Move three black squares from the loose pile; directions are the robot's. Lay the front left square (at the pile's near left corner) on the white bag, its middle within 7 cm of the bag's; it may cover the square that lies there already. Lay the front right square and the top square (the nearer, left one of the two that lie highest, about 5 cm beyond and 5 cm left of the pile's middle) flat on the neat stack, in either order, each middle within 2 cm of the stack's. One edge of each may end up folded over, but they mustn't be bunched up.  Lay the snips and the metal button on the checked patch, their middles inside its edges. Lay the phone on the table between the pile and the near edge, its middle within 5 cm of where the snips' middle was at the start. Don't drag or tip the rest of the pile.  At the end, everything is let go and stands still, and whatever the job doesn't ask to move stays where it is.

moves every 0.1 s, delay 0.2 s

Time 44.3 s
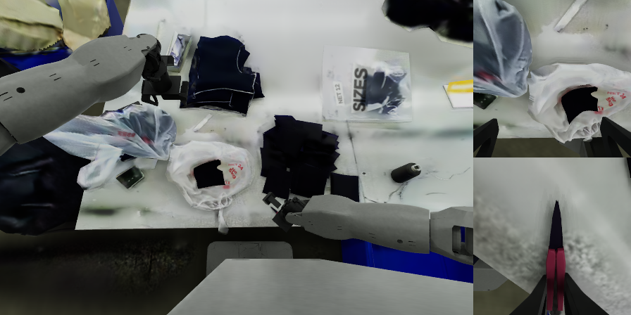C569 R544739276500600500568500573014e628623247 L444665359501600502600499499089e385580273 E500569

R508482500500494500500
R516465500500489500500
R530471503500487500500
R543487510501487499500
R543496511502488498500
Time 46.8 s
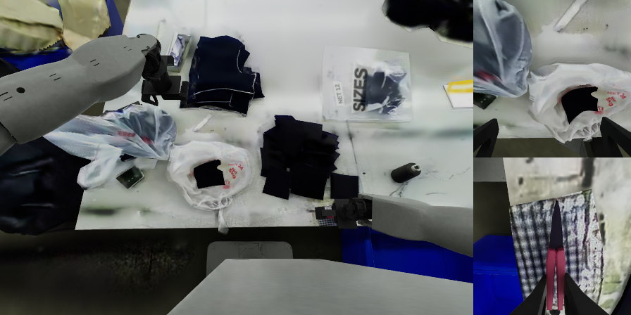C569 R594737276500600500500500600015e654601237 L445665359501600502600499499089e385580273 E500569

R498500504501500500515e498507488
R498501497500500500515
R500504484497500500510
R500502490
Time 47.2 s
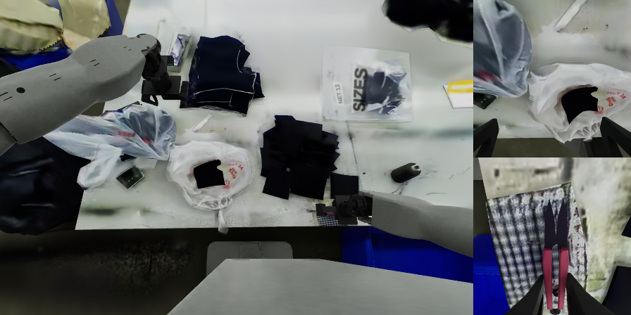C569 R595737280500600503499497600024e654602235 L444665359501600502600499499089e385580273 E500569

hold
hold
hold
hold
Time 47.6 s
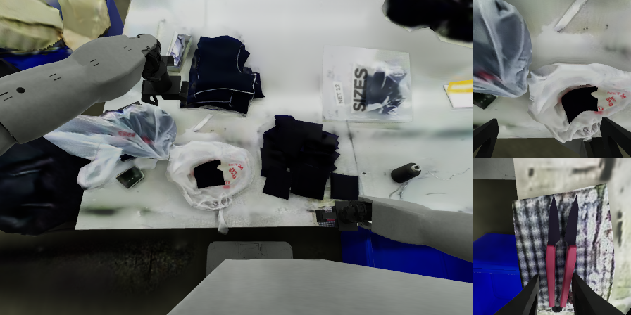C569 R595738276500600500499500600029e654603234 L445665359501600502600499499089e385580273 E500569

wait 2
R499481502
R498464504
R490454518502505504500
R487455533504510507500
